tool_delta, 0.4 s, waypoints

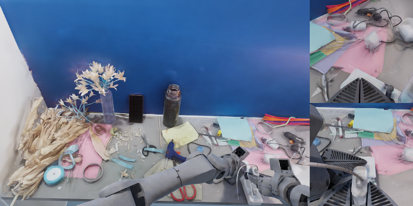R 430 768 435, 0 75 66, 100 -1 1, 25. L 432 831 522, 66 62 43, 55 0 -84, 0. Camera 876, 2 66 75, 100 -3 0

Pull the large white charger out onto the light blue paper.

R517523501499500502475 L500500500500500500500
